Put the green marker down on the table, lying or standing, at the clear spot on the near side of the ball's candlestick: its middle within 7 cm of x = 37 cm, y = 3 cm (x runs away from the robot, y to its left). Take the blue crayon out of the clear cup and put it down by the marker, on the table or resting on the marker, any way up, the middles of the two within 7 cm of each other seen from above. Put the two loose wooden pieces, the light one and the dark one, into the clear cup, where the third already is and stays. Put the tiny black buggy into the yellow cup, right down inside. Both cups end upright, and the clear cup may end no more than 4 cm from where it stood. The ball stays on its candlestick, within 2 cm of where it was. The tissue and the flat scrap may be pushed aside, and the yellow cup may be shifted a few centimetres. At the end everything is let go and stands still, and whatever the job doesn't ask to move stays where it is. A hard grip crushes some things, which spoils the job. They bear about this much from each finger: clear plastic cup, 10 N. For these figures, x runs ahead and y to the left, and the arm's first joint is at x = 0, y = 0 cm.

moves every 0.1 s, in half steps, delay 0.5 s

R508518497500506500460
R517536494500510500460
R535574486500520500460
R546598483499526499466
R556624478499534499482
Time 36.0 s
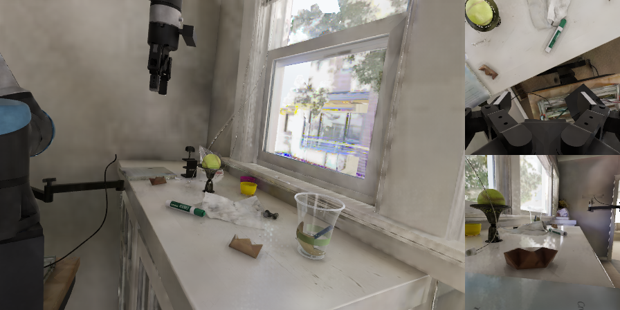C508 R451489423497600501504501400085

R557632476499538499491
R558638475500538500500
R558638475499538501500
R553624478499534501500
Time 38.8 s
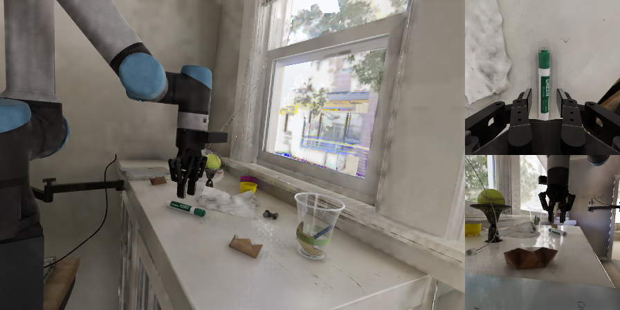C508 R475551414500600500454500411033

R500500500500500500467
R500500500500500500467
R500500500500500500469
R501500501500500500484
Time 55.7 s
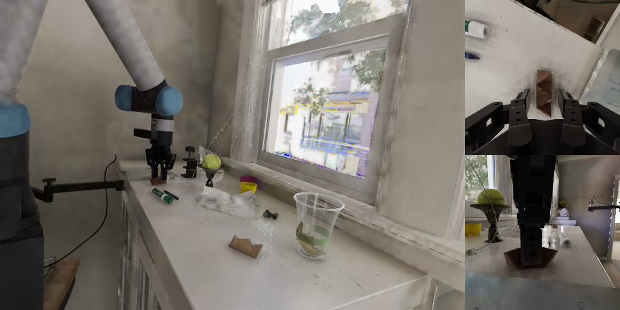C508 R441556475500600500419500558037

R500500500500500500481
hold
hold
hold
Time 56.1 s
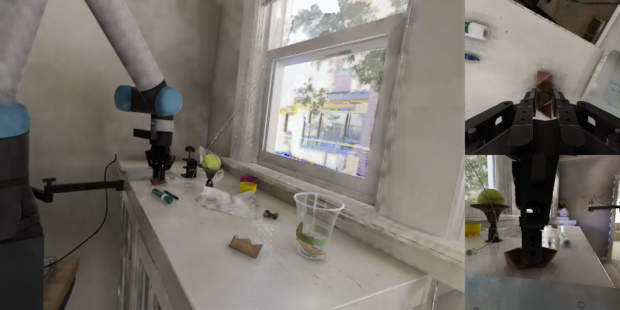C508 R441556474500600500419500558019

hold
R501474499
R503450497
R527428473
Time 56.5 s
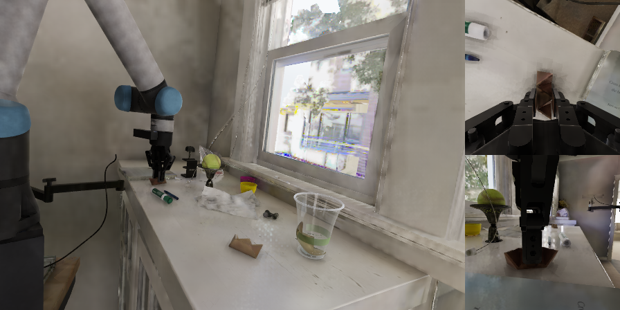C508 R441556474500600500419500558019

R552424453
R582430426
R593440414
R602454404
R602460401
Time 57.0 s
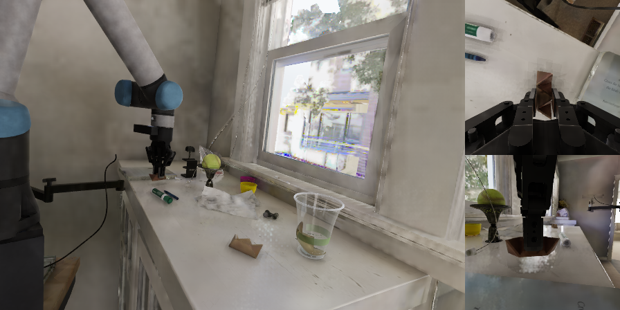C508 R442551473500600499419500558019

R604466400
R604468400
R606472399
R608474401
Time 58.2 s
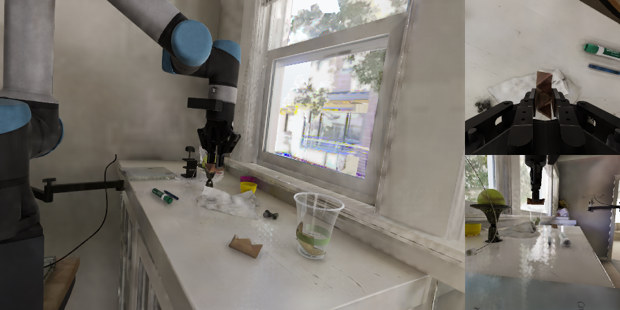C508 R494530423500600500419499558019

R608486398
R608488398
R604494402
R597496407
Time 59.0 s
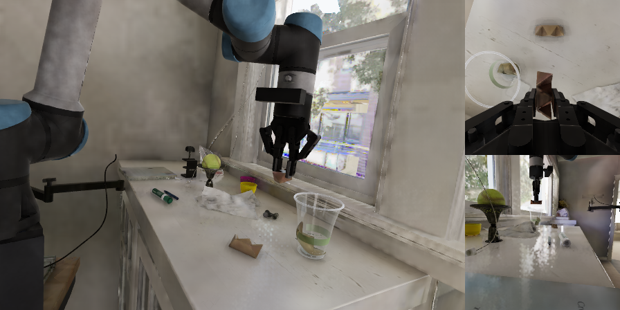C508 R532524386500600501419499558019

hold
hold
R503518500501500499490
R504538498
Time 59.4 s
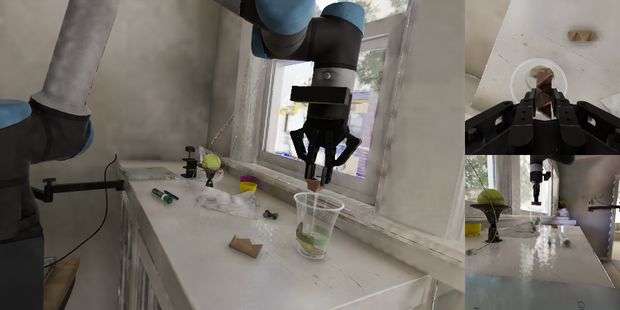C508 R544524374500600501419499558019

R503556500
R501558501
R500554503
R500548503
R500538503
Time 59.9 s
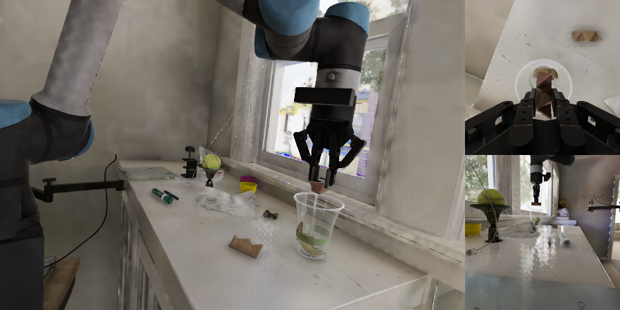C508 R545526373500600501419499558019

R499532501
R499520501
R497512503
R497504503501500499514
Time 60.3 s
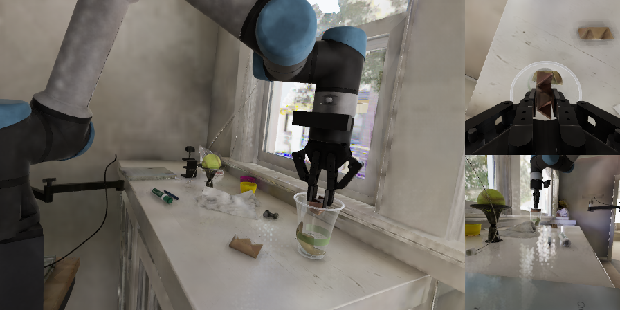C508 R546535373500600501419500558019

R499502501501500499508
R499500501501500499508
hold
hold
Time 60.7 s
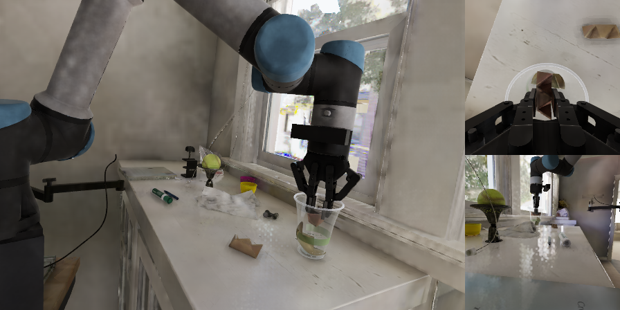C508 R546540373500600501419500558019

hold
hold
R500472500
R499446499
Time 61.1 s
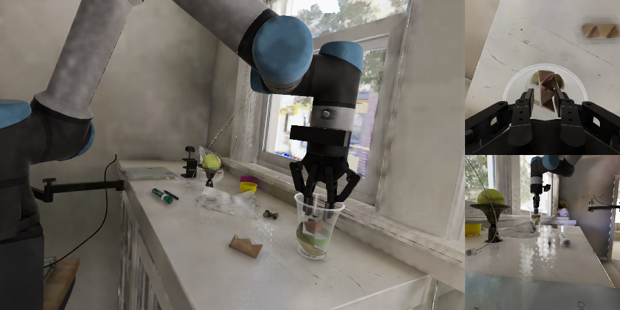C508 R546540373501600502419500558028

R497424497500486500500
R493420496500472500500
R473440494499440499510
R450464492499416499510
R426496489499394499509
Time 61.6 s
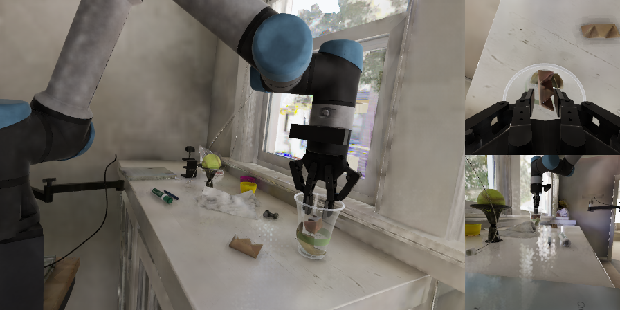C508 R546538374501600502419500558027

R415510489499388499500
R408526488499386499500
R408532488497386500500
R416542488497396500500
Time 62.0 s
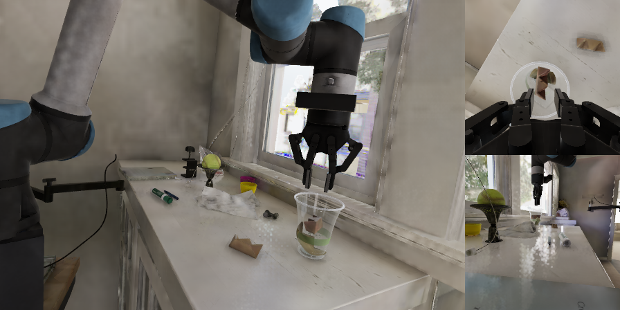C508 R542526373500600502407500537033

R425546490499406499500
R447542492499432499500
R464532494500450500500
R484516496500476500500
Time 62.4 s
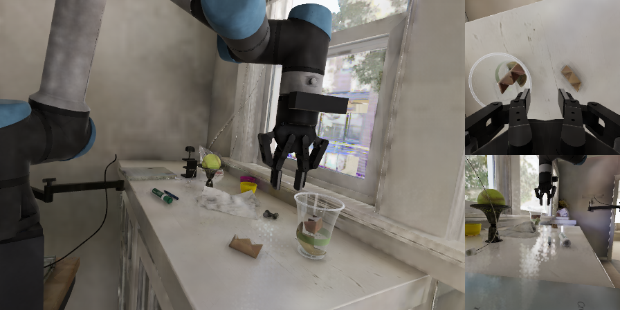C508 R527529372500600501405500468037

R493506496500490500500
hold
hold
hold
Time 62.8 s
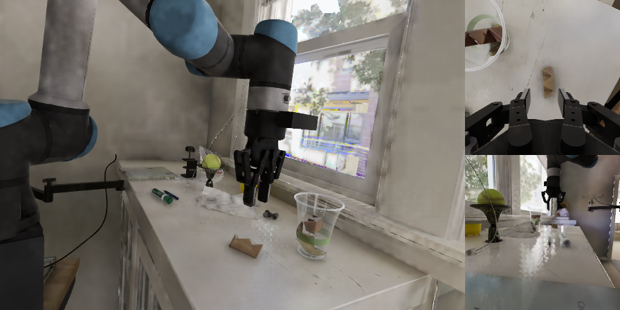C508 R514536370500600500436500423037

hold
R499522499
R497544500
R496568502
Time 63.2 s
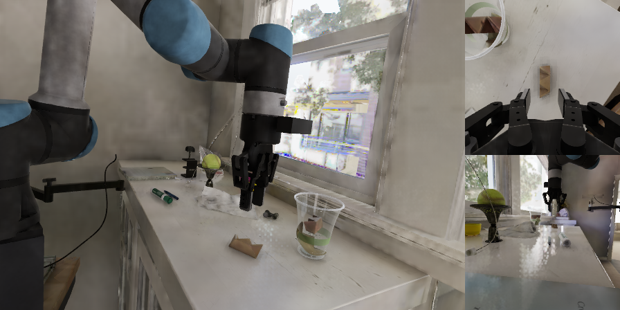C508 R513538370500600500442500419037

R496576502
R497570500
R497556500
R497540500
R497532500
R497520500
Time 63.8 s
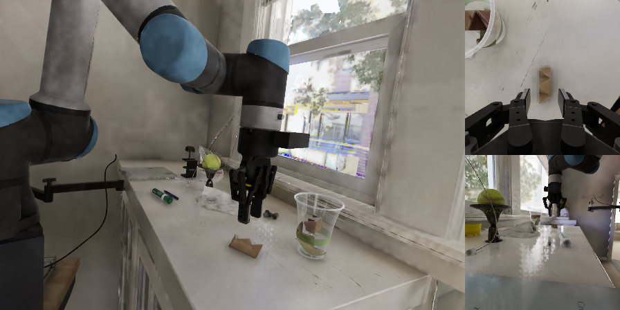C508 R513545370501600500442500419037

R499510499
R497504500500502500463
R499504499500502500463
R499504501499502501465
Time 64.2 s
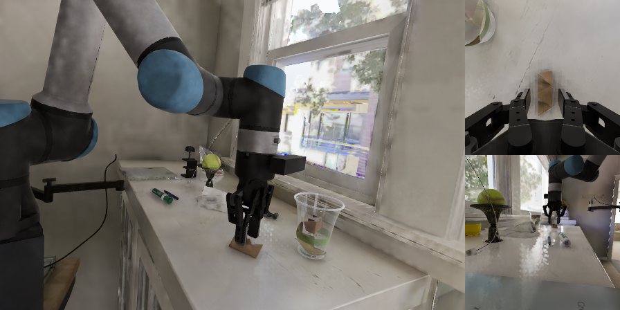C508 R513555370501600500442500419037

R500502500500500503481
R500502500500500503481
R500502500501500501481
hold
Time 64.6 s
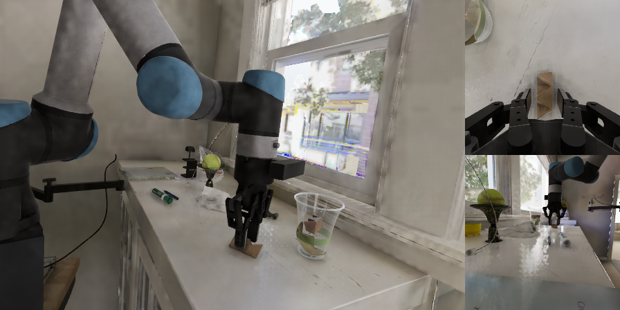C508 R512556370501600500441500419027

hold
R500476500
R500448500
R507404501
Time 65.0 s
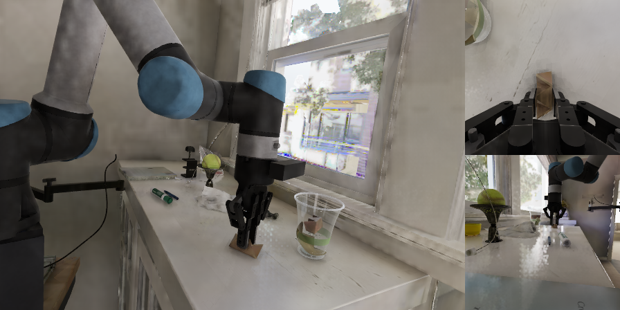C508 R512556370500600500441500419019

R511378502
R534362504501500499490
R550362505
R585392511503500497490
R605418513
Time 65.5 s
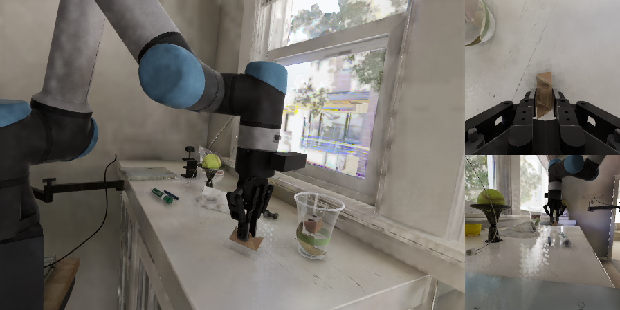C508 R512551370499600500441500419019

R624464516
R624488516
R598518514
R570526510
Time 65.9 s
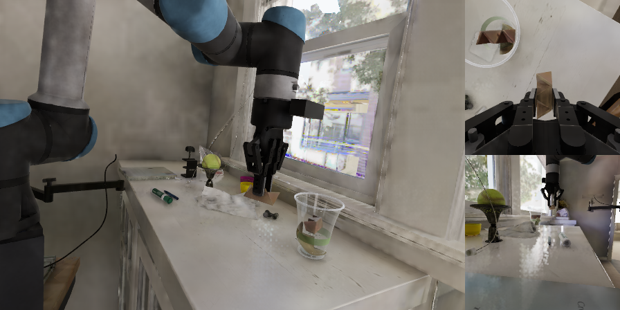C508 R519528370499600501441500419019

R530520506
R513506504
hold
hold
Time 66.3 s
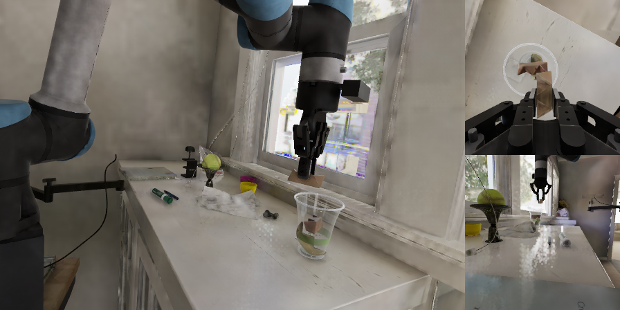C508 R540521373500600502441502419019

hold
hold
hold
hold
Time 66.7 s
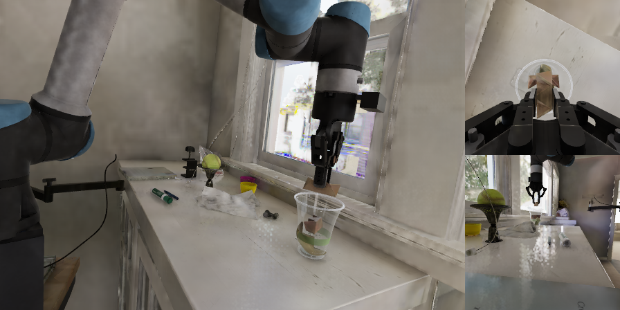C508 R546524373500600502441501419019

R500520500
R501540499
R500552500
R500550500
R497544500
R497538500
R497524500
R499514501
R497508500501500501514
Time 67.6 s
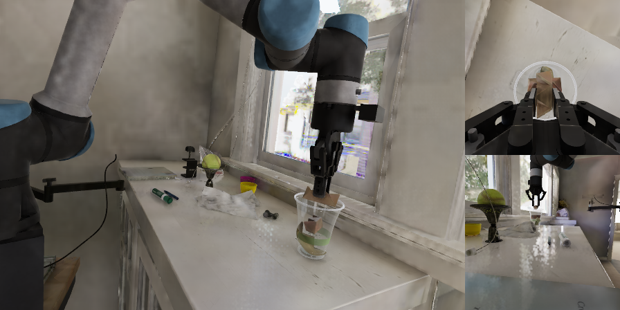C508 R546530374501600502441502419019

R497506500501500501508
R499506499501500501508
R499506499
hold
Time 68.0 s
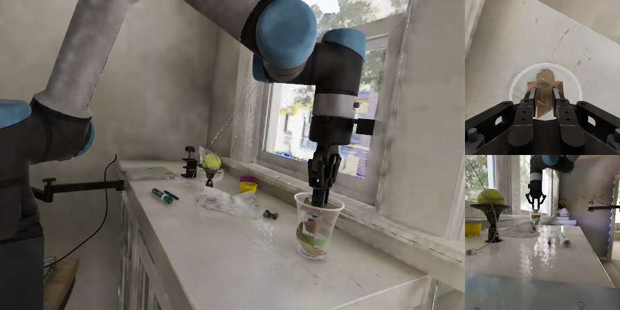C508 R546535374501600502441502419019

hold
hold
R499474499
R499448499
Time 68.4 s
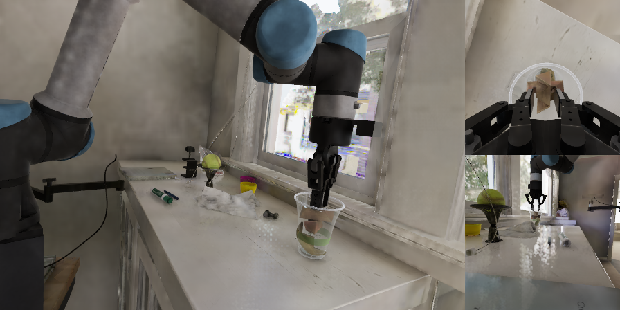C508 R546535374500600502441502419028

R494436516499496499500
R490444534499494499500
R476470582499486499514
R468492615499480499514
R459516642499476499513
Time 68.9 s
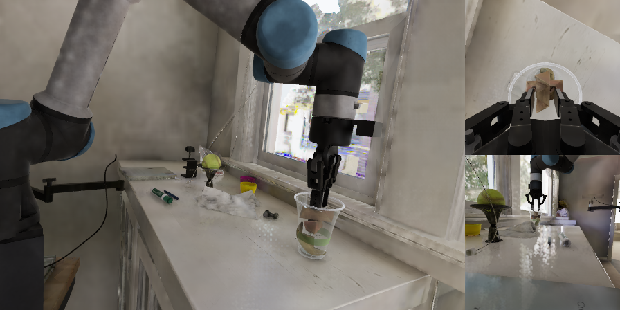C508 R546534374500600502441502419027

R458526643499478499500
R459542636499482499500
R460552629497482500500
R471550596497486500500
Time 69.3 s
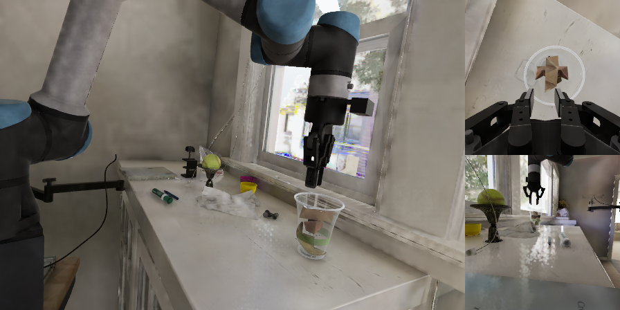C508 R543526383500600502445501416034

R479542570497490500500
R490524532
R495512514
hold
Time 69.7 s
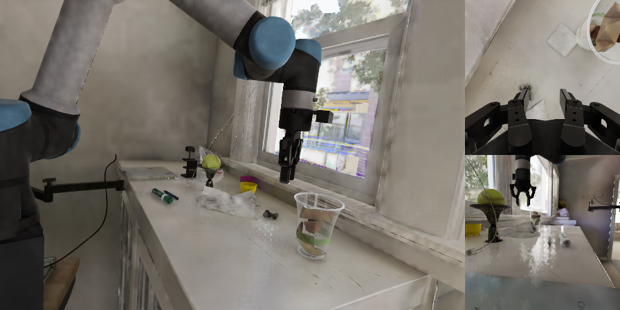C508 R535532408500600501457501410041

hold
hold
hold
R500522500
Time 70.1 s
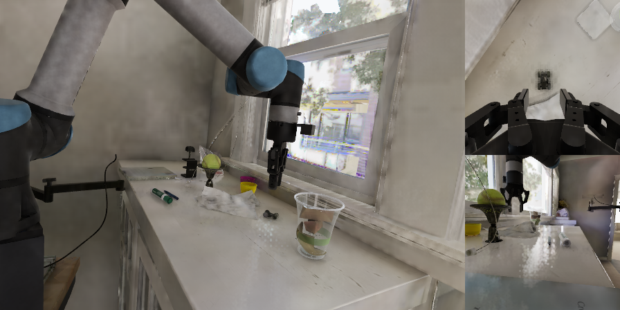C508 R532539420500600500463500407041

R499544501500496500500
R499568501
R499574501
R499566501
R499554501
R499536501
R499530501
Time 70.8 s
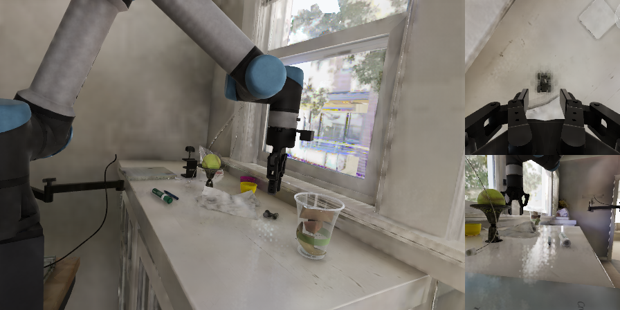C508 R532544420500600500463500407041

R499516501
R500508500
R500500500500500500460
R500500500500500500460
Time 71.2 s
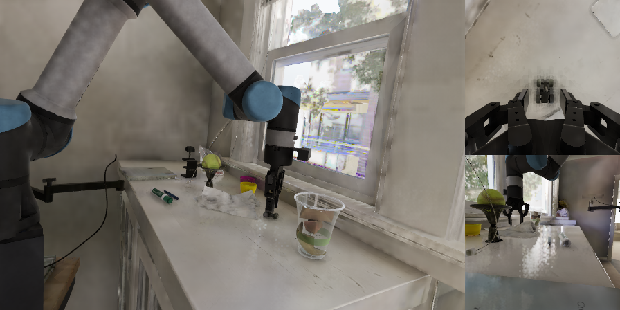C508 R532555420500600500464500407041

R500500500500500500461
R500500500500500500476
R500500500500500500476
R500500500500500500476
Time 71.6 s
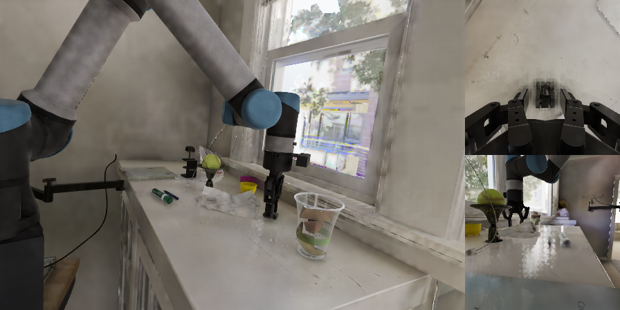C508 R532558420500600500464500407040

R499476504500496500490
R499454507501492499490
R490432540501478496490
R484428570501468493490
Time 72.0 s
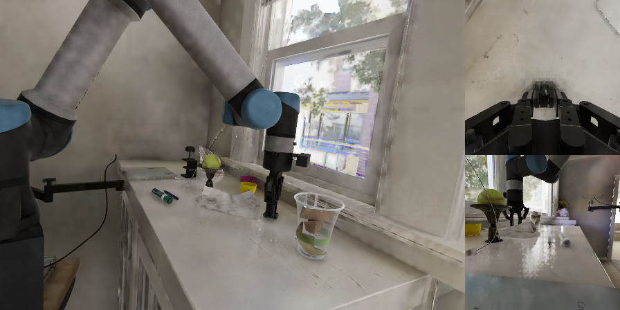C508 R532558420500600500464500407024

R475428610500454489490
R472432624501448487490
R467440639501444487490
R467446639501444487490
R467460636500450489490
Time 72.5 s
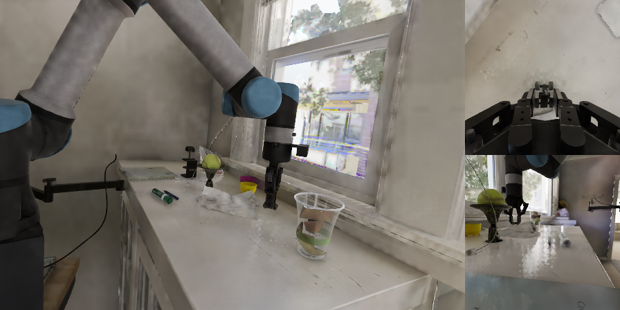C508 R530551424501600500472500404024

R468470629500456489490
R477486599500468492490
R483496574501476493490
R494500536500488497490
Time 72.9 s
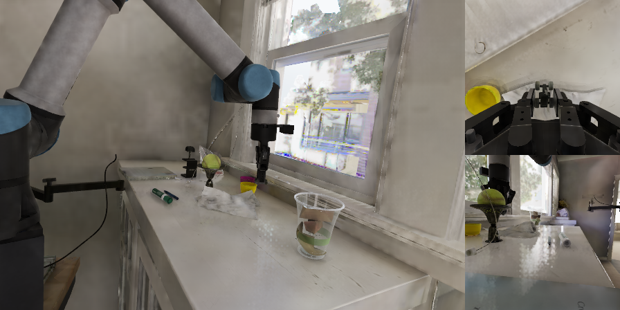C508 R525540446507600502504501400024

R498498517
R503496500
hold
hold
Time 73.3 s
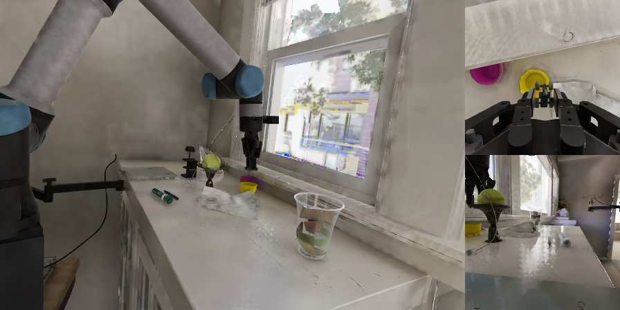C508 R519536467512599504529500404024

hold
R503518503501484499490
R504538504501468499490
R506558503500468500490
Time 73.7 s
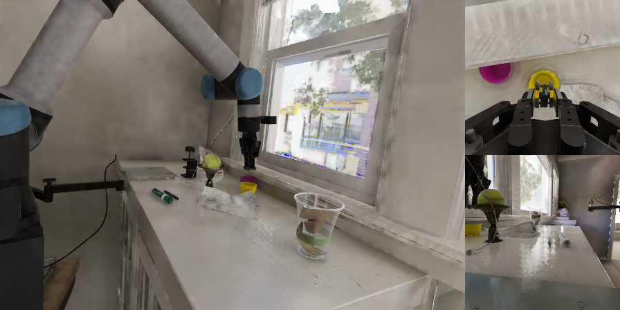C508 R518537470513599504533500406024

R504562501499480501490
R501554499499494501490
R499544499
R499524499
R499514499
R499504499501500501514
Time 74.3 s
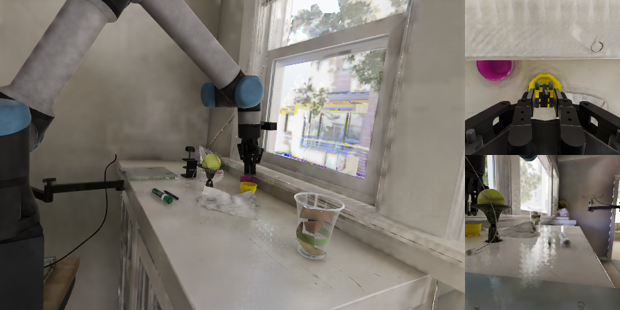C508 R519543471513599506547500412024

R499504499501500501507
R499502499500500500507
hold
hold
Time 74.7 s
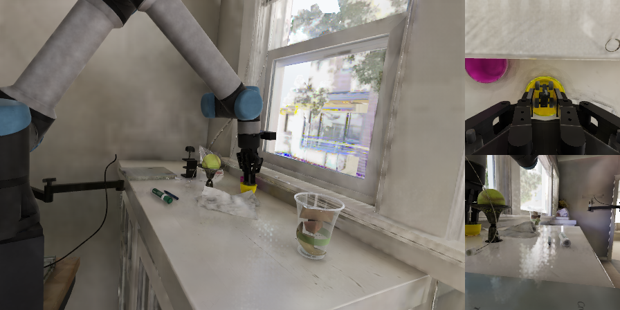C508 R520550471512599506549500413024

hold
hold
R500474500
R500446500
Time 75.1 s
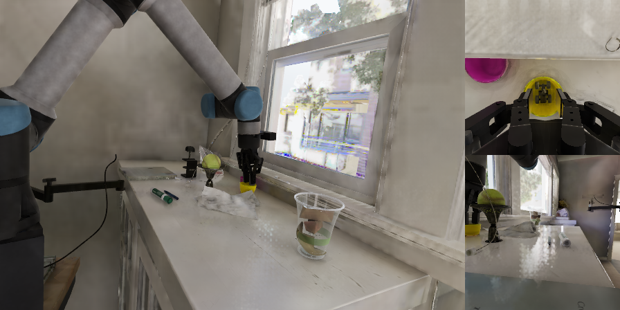C508 R520550471512599507549500413031

R500410500
R501392501
R503400503
R504418501
R501454501
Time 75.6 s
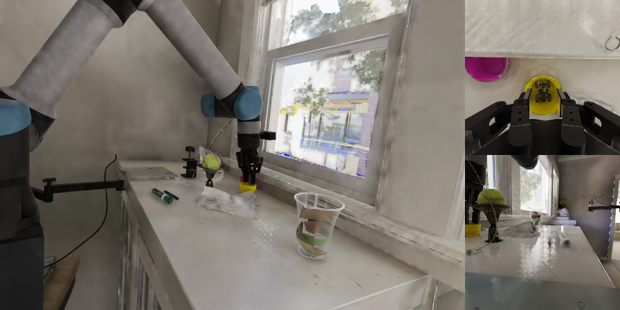C508 R519548470512599506549500413031

R501474501
R501490501
R501492501
R501492501
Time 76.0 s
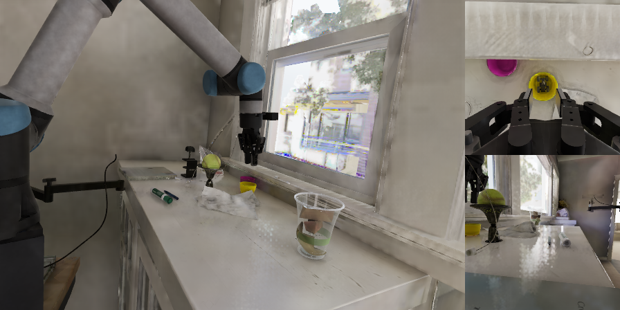C508 R519532470512599506549500413031

R501494501
R501496501
hold
hold
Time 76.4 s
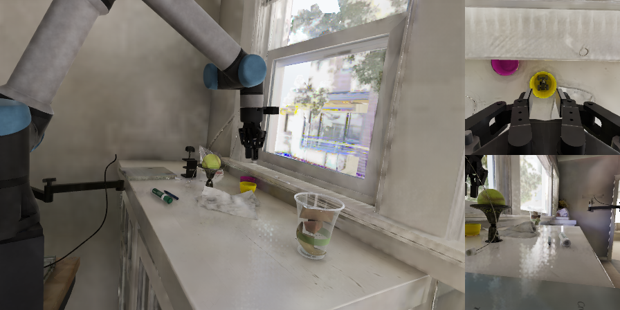C508 R519529470512599506549500413031

hold
hold
hold
hold
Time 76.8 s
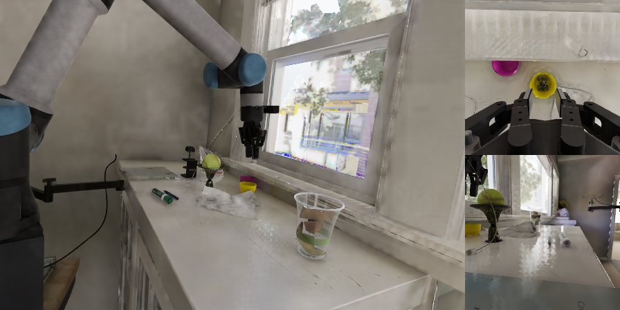C508 R519528471512599506549500413031

hold
hold
hold
hold
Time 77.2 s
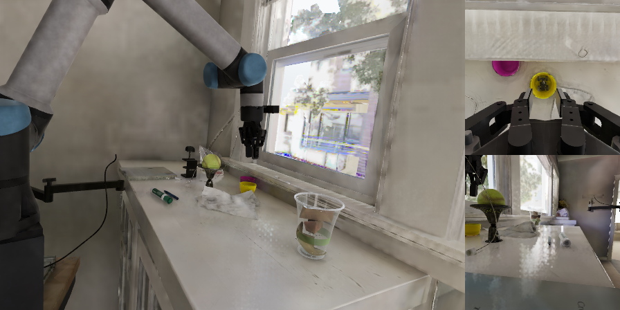C508 R519528471512599507549500413031

hold
hold
hold
hold
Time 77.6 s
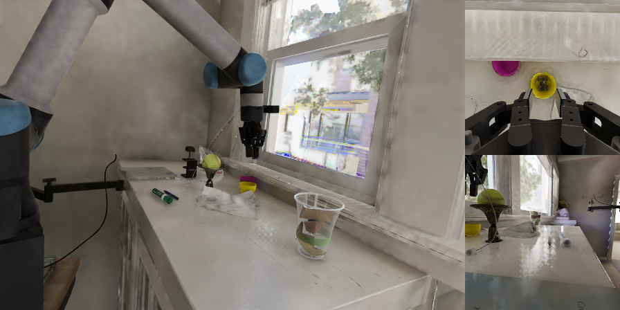C508 R519528471512599507549500413031

done
